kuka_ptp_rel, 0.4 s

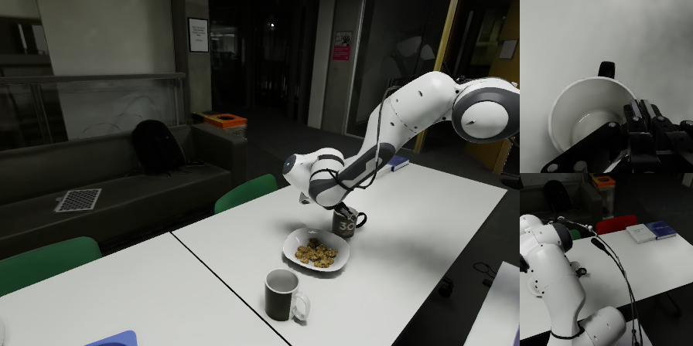R joints 16 45 -7 -91 -33 100 -35, 572 -48 90, -35 -68 -65, -89 47 -1, 6. Camera 148 823 629, 67 -64 -39, -68 -73 3

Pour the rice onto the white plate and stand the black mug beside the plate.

PTP_REL {A1 0.22, A2 0.13, A3 -0.19, A4 0.15, A5 0.17, A6 -0.18, A7 -0.01}
GRIP(0.3)
